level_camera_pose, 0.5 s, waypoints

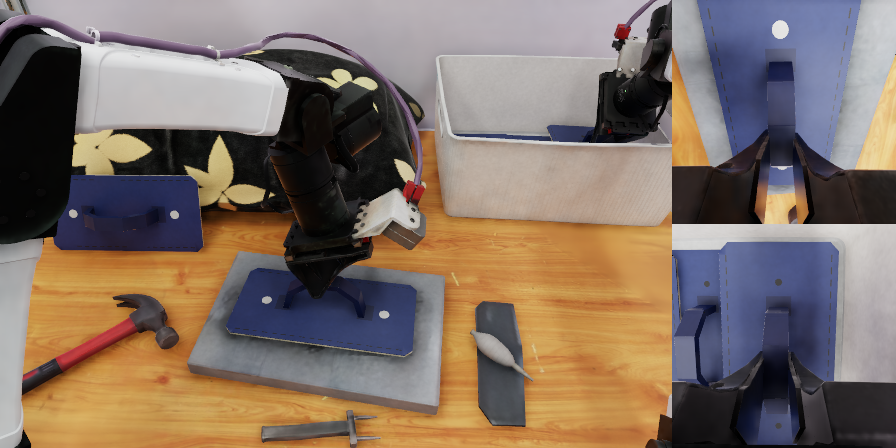R 448 473 741, 2 73 68, 100 4 -7, 20. L -25 477 422, 30 94 -15, -18 -10 -98, 20. Camera 549, -1 67 75, 100 2 0
R612618435502573568600504493020 L494619356530594485482490402020

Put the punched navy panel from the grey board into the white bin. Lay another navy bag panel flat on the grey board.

R612625436504575566600502492000 L494619356530594485482490402000
